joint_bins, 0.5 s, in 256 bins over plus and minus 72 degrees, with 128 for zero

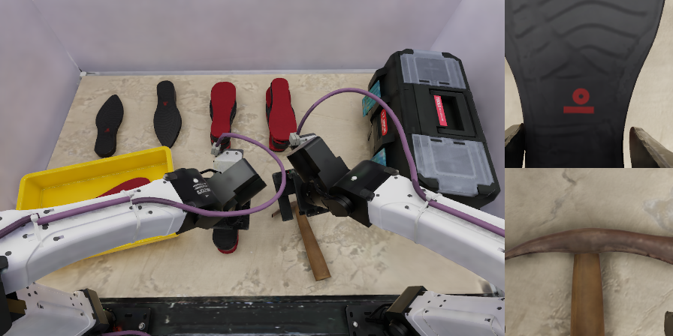R joints 40 80 51 -35 12 23, 242 -130 91, 45 12 -88, 25 -97 0, 90. L joints -56 94 63 -40 -20 -48, 216 48 79, 44 -6 -90, -8 -100 2, 56. Camera 0 -7 694, 49 -1 -87, -1 -100 0

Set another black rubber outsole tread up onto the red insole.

128 128 128 128 128 128 255 128 129 127 130 128 128 45
